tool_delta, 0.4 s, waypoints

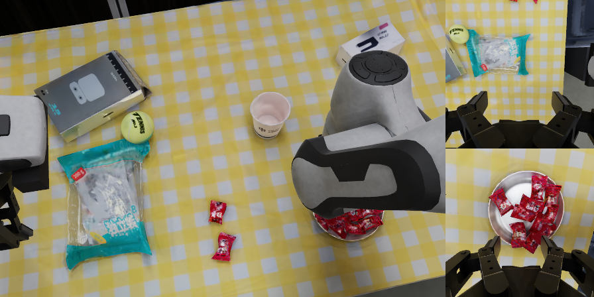R 199 801 276, 4 99 -13, 30 -14 -94, 56. L -248 559 181, 2 100 2, 16 2 -99, 85. Camera 880, 0 91 41, 100 0 0

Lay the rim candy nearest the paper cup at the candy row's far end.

R503501550516501484479
